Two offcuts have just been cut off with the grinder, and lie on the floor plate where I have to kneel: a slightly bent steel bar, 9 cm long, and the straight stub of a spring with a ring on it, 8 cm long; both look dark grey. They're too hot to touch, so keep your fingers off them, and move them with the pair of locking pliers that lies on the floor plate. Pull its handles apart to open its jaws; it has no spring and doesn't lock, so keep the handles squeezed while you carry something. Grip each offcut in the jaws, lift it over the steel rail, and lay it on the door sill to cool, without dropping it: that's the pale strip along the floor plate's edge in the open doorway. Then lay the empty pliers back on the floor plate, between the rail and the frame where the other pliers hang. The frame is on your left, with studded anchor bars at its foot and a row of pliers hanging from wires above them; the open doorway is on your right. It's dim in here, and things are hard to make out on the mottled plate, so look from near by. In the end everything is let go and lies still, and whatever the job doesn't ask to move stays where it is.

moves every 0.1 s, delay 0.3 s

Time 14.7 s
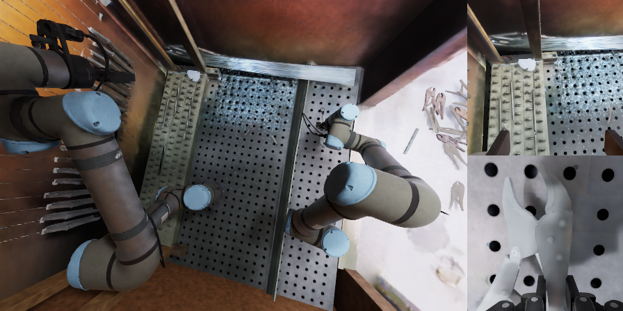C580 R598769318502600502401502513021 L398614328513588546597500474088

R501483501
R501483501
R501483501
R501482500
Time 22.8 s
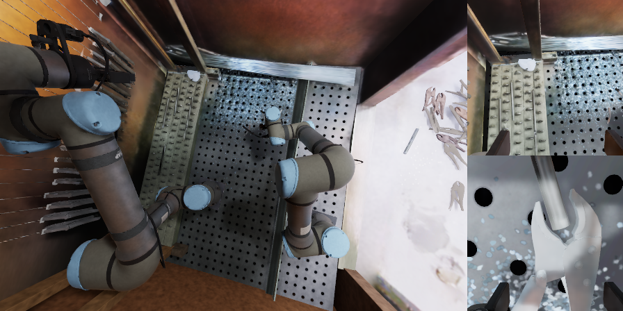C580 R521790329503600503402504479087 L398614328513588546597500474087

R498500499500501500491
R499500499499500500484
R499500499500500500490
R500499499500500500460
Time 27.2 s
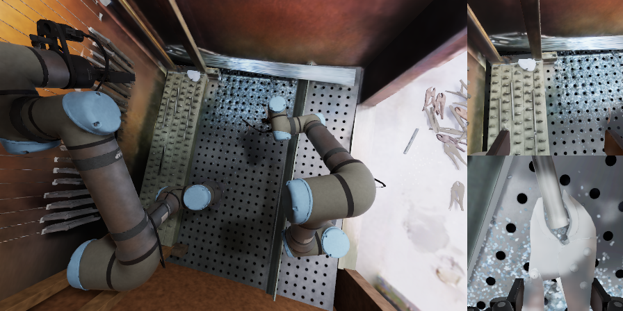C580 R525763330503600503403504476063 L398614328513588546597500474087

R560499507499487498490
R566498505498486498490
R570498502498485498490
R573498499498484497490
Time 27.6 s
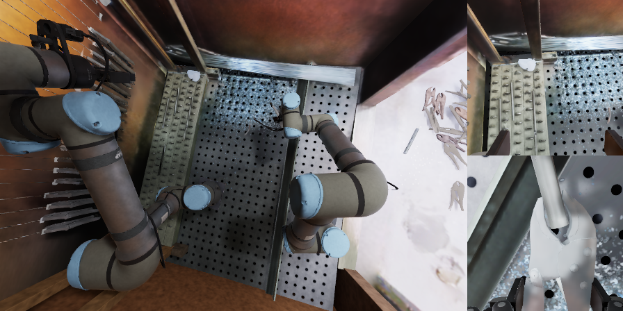C580 R543763333505600502407506463063 L398614328513588546597500474087

R575498496498484498490
R575498493497484498490
R575498490497484498490
R572498486497483498490
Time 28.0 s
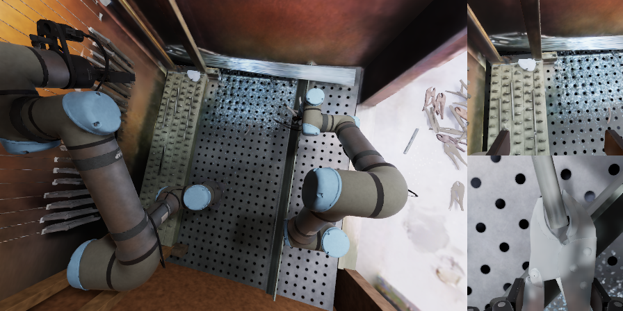C580 R569762333508600501416507446063 L398614328513588546597500474087

R571498483497484498490
R567498481497484498490
R563499480497485498490
R557499479497486499490
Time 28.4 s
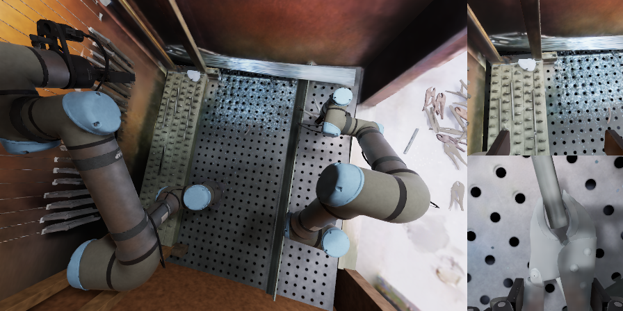C580 R596761329510600500430507429063 L398614328513588546597500474087

R551499479497488499490
R545499479497489499490
R538499481497491499490
R530499484498492500490
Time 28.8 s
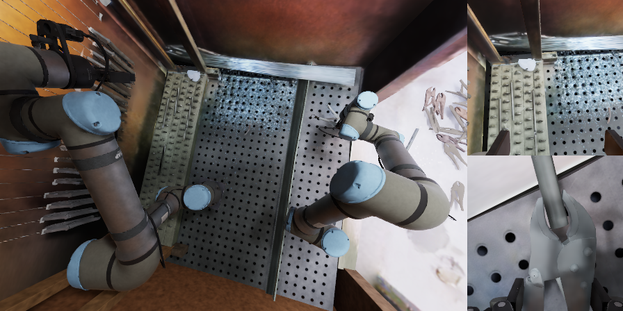C580 R619760322512599498444505417063 L398614328513588546597500474087

R521500488498494500490
R513500492499496500490
R505501497
R502501499
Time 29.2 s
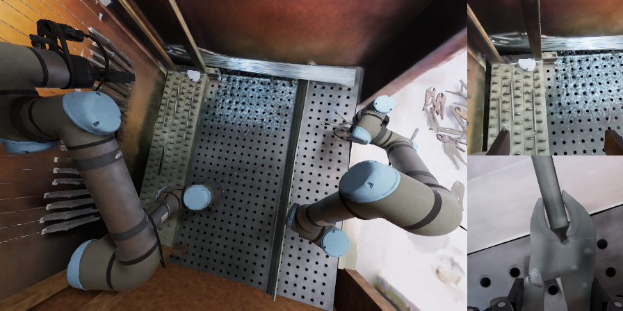C580 R632759316513599496454503411063 L398614328513588546597500474087

R500501499
hold
hold
hold
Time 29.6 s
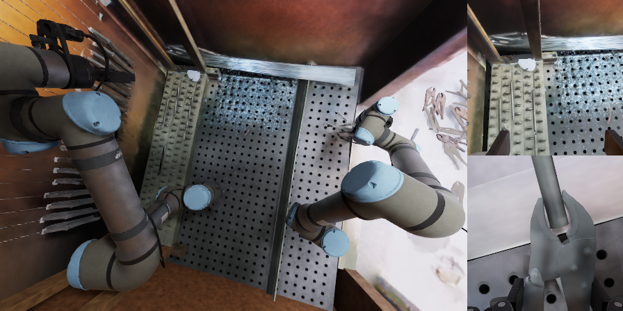C580 R635759314514599496456502410063 L398614328513588546597500474087

hold
R500507500
R500512500
R499517500
R499517500500501501490
R499518500
R499518500
R500515499
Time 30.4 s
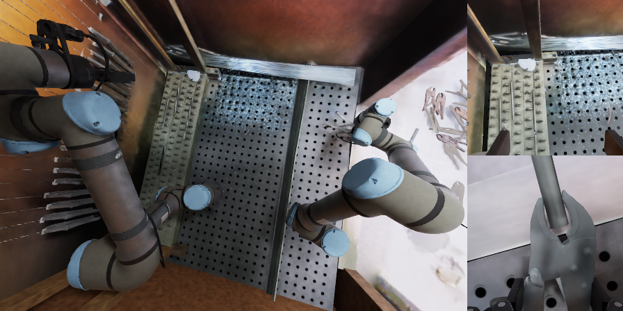C580 R635763314514599496456502410063 L398614328513588546597500474087

R500514500
R500515500
R499517500
R499517500500501500490
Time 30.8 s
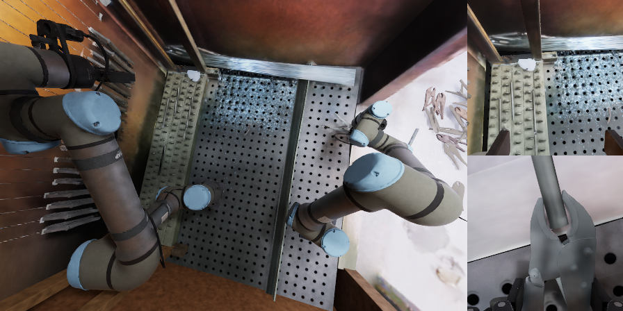C580 R635769314513599496456502410063 L398614328513588546597500474087

R499518500
R499518500
R499515499
R499512499
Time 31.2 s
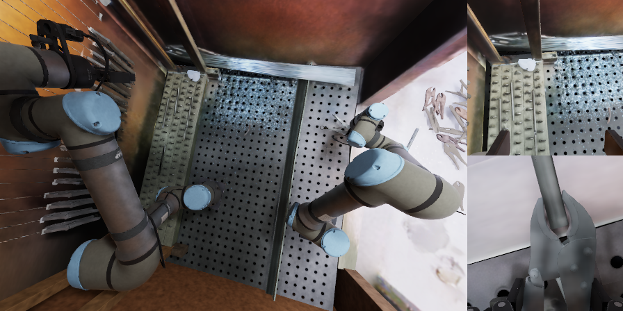C580 R635774315513599496455503411063 L398614328513588546597500474087

R499511500
R500511500
R500510500
R500507500
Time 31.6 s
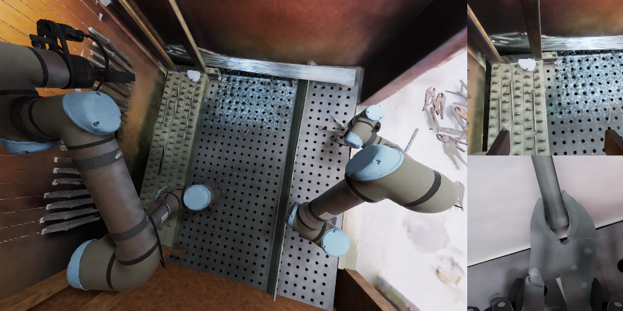C580 R635779314513599496455503411063 L398614328513588546597500474087

R500505500
R500502500
hold
R500501500500500500517
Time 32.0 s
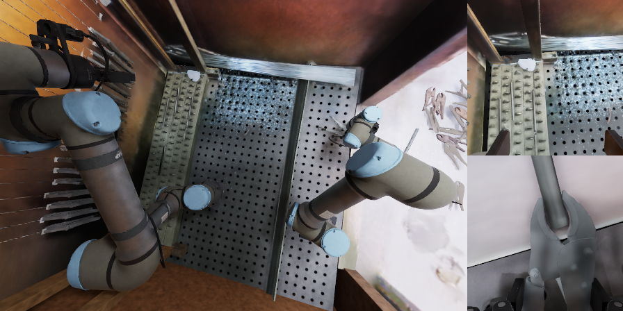C580 R635782314513599496455502411063 L398614328513588546597500474087

R500501500500500500517
R500501500500500500517
R499501499500500500514
hold
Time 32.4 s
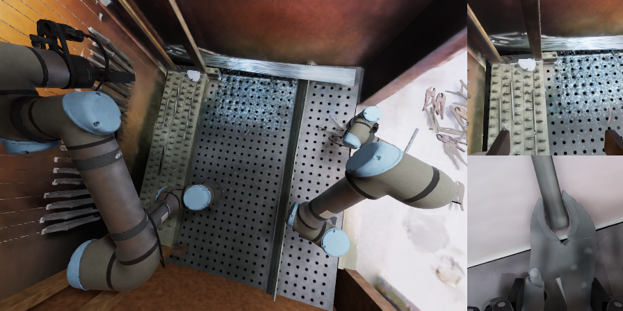C580 R635783315513599496455503411065 L398614328513588546597500474087

hold
hold
hold
hold
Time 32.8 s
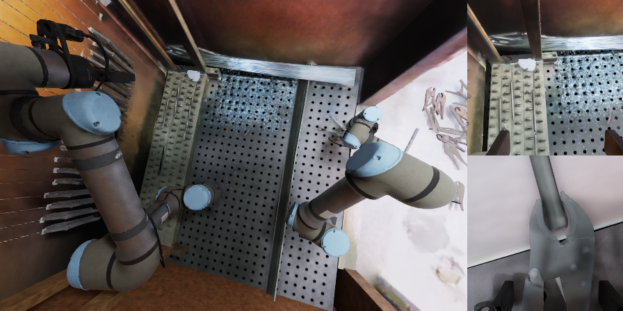C580 R635783314513599496455503411080 L398614328513588546597500474087

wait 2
R500495500
R500489501
R496487504500504500500
R491490507501507500500
R488492509501509499500
R488492509502508499500
R491493507501506499500
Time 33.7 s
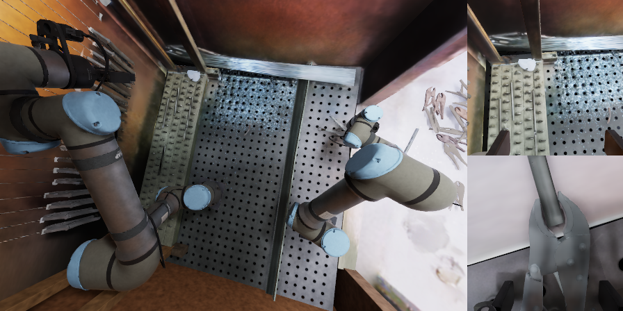C580 R634780315513599496452502412080 L398614328513588546597500474087

R491496508501504500460
R489498509501502500460
R488498511501501500460
R487500510500501500460
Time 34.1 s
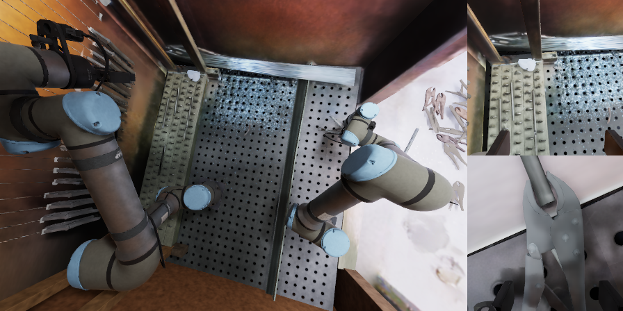C580 R629778317513599496444504417080 L398614328513588546597500474087

R491500509500501500463
R490501508500502500470
R490501509501502500483
R487503510
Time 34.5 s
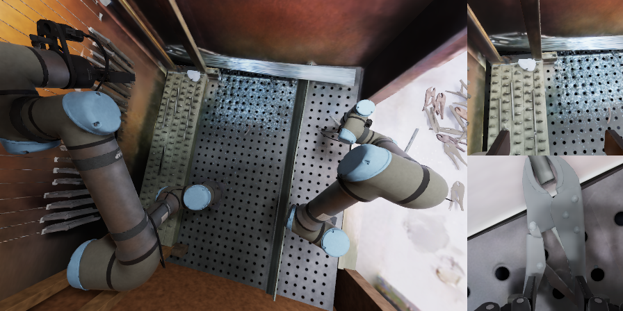C580 R625778321513599496443504418033 L398614328513588546597500474087

R488503511500502500500
R490502509
R492504508
R493507506
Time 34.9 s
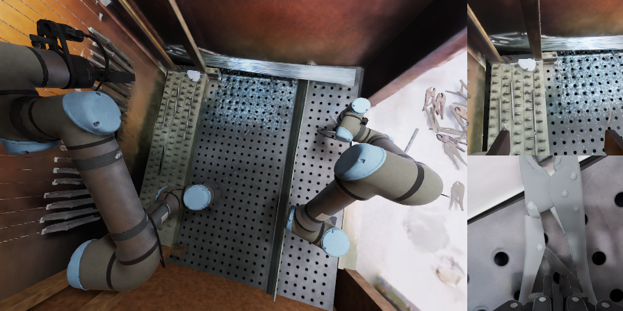C580 R621779324513599496441505419010 L398614328513588546597500474087

R495510505
R498510502
R501509501
R501508501
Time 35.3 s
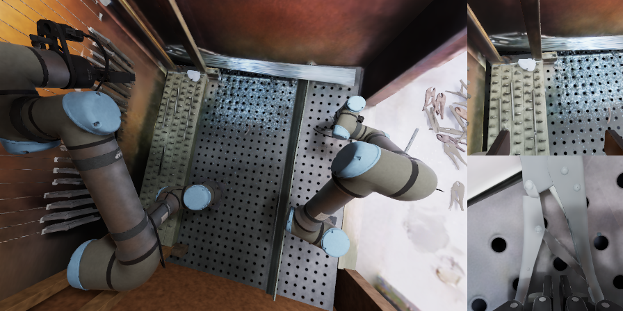C580 R618781326513599496440504420010 L398614328513588546597500474087

R502504501501500500524
R502501502501500500524
R500501504501502500540
R498502506501504500527
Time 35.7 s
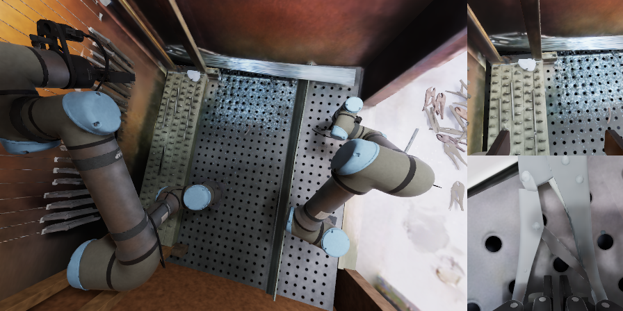C580 R618784327513599496440504420010 L398614328513588546597500474087

R498503507501506500531
R498503508500506500519
R498504509500506500529
R497506509501505499517
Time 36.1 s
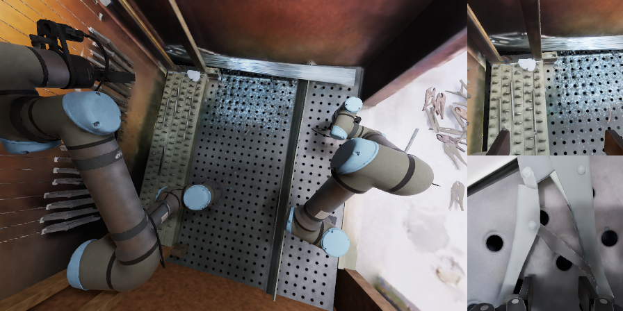C580 R617785328513599496438505422049 L398614328513588546597500474087

R498505507501504499522
R498504507501503500510
R499502505500502500508
R499501503
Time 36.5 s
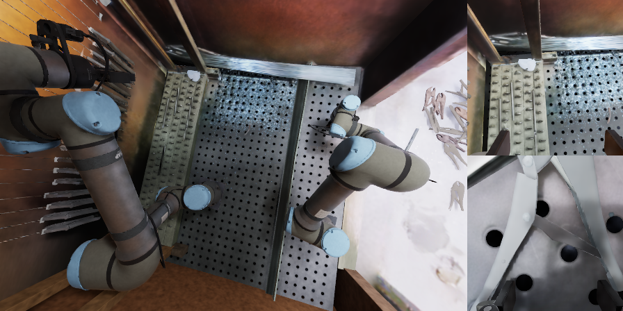C580 R617787331513599496432506427079 L398614328513588546597500474087

R498496502
R497493502
R497487503500500500492
R498483503501500500492
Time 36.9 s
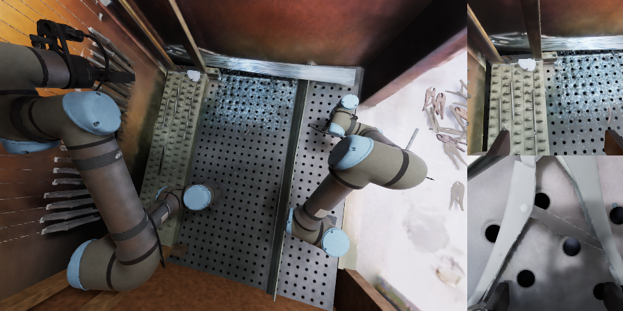C580 R616788332513599496431506428088 L398614328513588546597500474087

R500486502501500500493
R500487499501499500480
R501487497500498500481
R501487498500498500480
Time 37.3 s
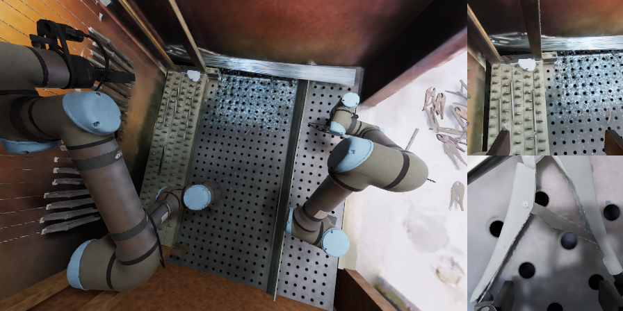C580 R615784333513599496431506428080 L398614328513588546597500474087

R502491499500498500462
R502494498500498500469
R501495499500498500470
R501497500500499500486
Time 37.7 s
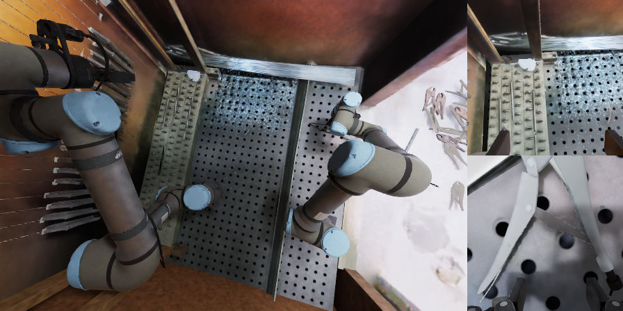C580 R615780332513599496432506427060 L398614328513588546597500474087

R500498501
R501498501
R501498501
hold
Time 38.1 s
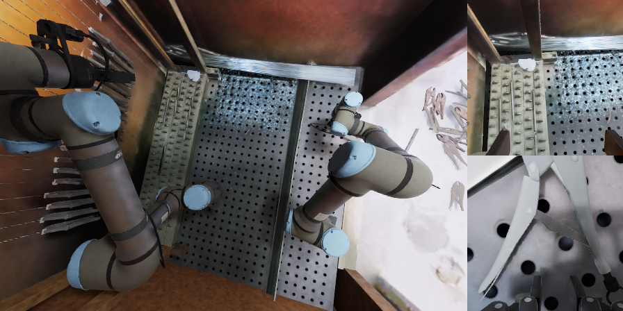C580 R615779331513599496433506426030 L398614328513588546597500474087

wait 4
R503499495500498500500
R506499490499496500500
R508499486499495500500
R508499486499495500500
R509499485499494500500
R508499486499494501500
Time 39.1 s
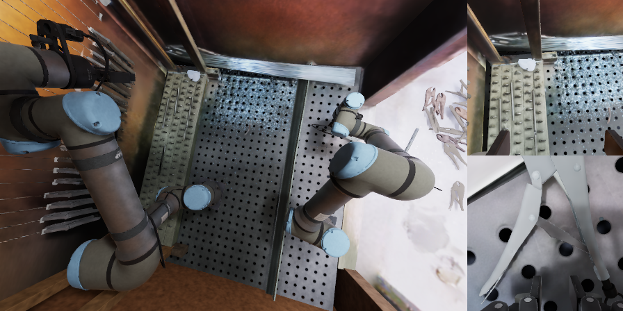C580 R617778329513599496436506424030 L398614328513588546597500474087

R508499486499494501500
R508499486500495500500
R509499485499495500500
R508499486499495500500
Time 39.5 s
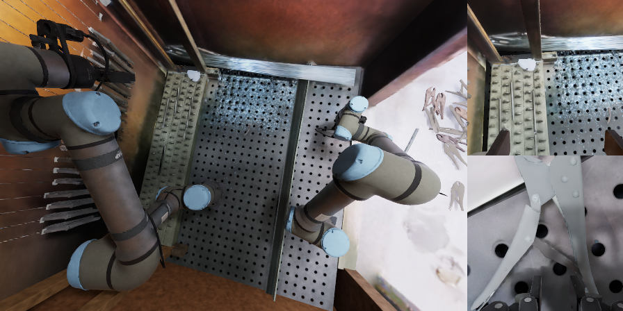C580 R620778324513599496442504419030 L398614328513588546597500474087

R508499486499494500500
R508499486500494500500
R509500486499493500500
R509502487499493500500
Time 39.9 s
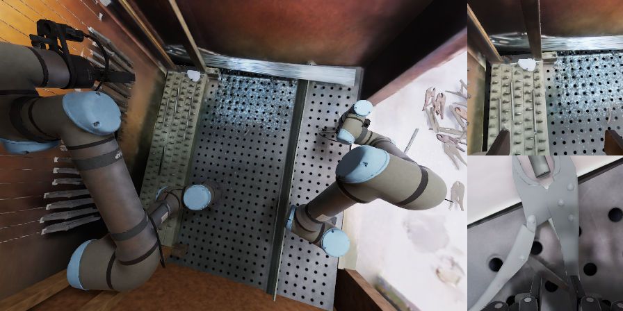C580 R623777319513599496447504415030 L398614328513588546597500474087

R508503488499493500500
R507504491499496500500
R504505494
R502509497
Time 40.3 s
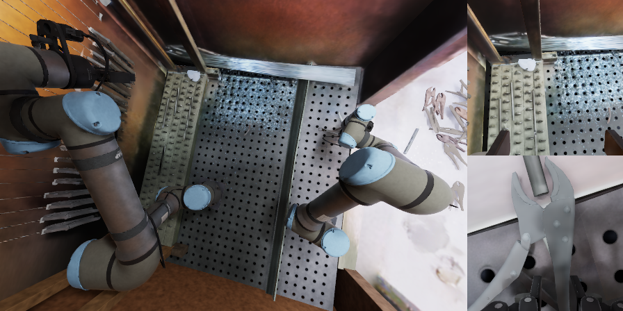C580 R626778314513599496455503411030 L398614328513588546597500474087

R502511498
R501512498
R501511498
R500507499
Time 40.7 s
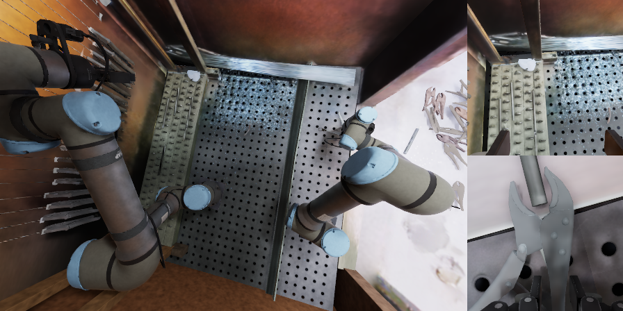C580 R628779313514599496457502410030 L398614328513588546597500474087

R500504498
hold
R499500499
R499500499500500500470
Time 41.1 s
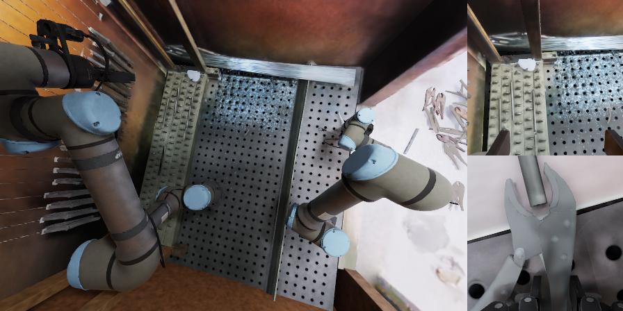C580 R628782313514599496457502410030 L398614328513588546597500474087

R499499499500500500470
R499499500500500500471
R499498500500500500480
R500497500500500500480
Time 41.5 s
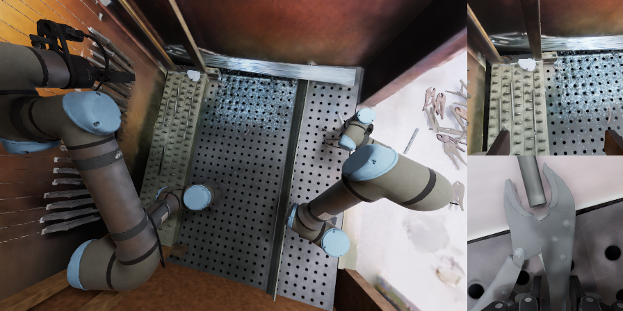C580 R628782312514599496457502410025 L398614328513588546597500474087

R500495500500500500480
R500491500
R500486500
R500486501
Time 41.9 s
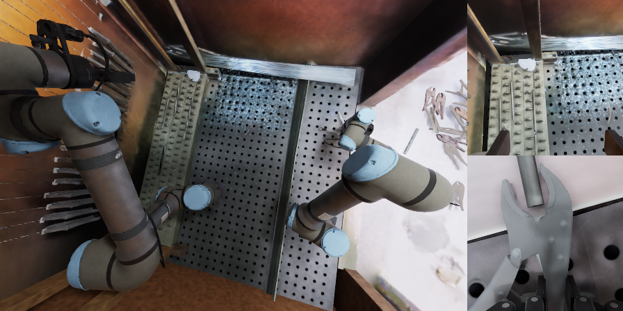C580 R628781312513599496457502410021 L398614328513588546597500474087

R500486501
R500486500
R500483501
R500483501
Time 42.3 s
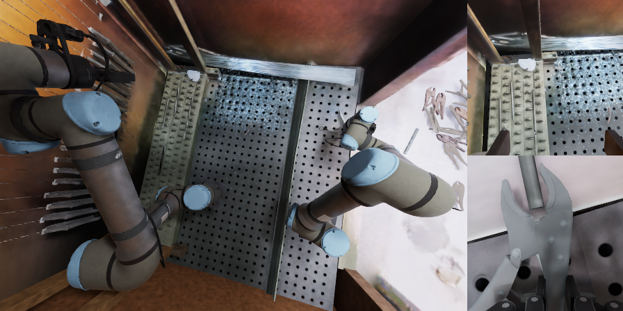C580 R628777312513599496457502410021 L398614328513588546597500474087

R500483501
R500483500
R500486500
R500486501
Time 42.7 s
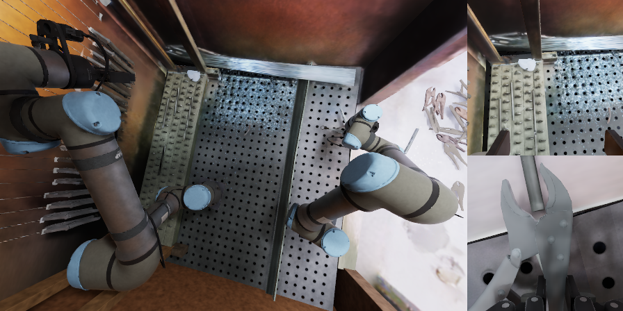C580 R628771312513599496457502410021 L398614328513588546597500474087

R500485501
R500483501
R500483500
R500484501
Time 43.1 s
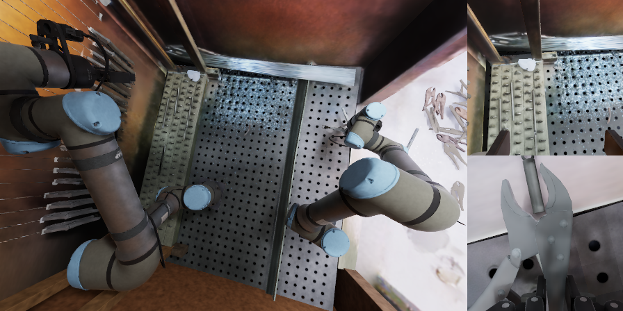C580 R628766312513599496457502410021 L398614328513588546597500474087

R500483501
R500486501
R500486501
R500486501
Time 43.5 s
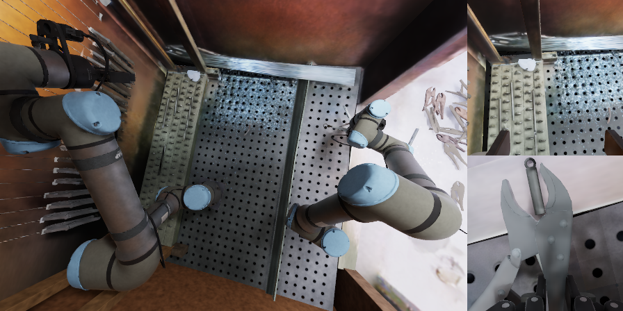C580 R628760312513599496457502410021 L398614328513588546597500474087

R500483501
R500483500
R500483500
R500483501
